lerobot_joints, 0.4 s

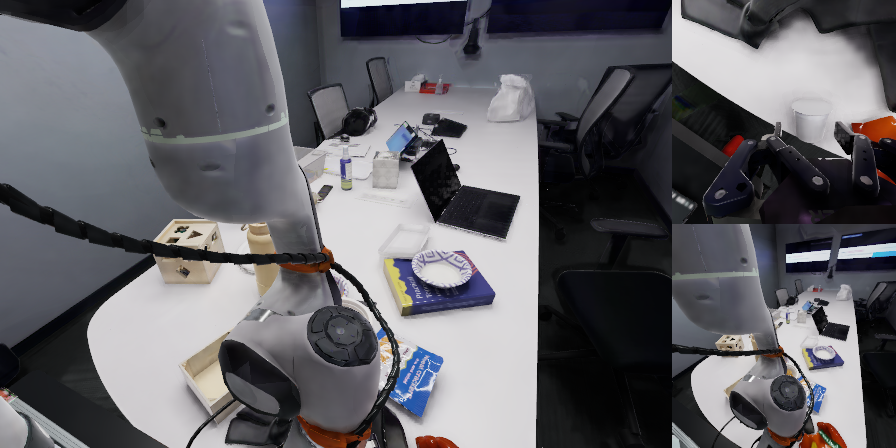R joints -40 31 -6 -150 44 173 50, 204 -290 46, -4 9 -99, 64 -76 -10, 67. Camera 27 -415 645, 76 38 -53, 42 -91 -5
{"j1.pos": -39.6, "j2.pos": 30.6, "j3.pos": -6.2, "j4.pos": -149.5, "j5.pos": 44.0, "j6.pos": 173.3, "j7.pos": 50.3, "grip.pos": 76}

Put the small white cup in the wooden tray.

{"j1.pos": -43.9, "j2.pos": 35.5, "j3.pos": -1.5, "j4.pos": -147.1, "j5.pos": 46.2, "j6.pos": 177.9, "j7.pos": 47.7, "grip.pos": 76}
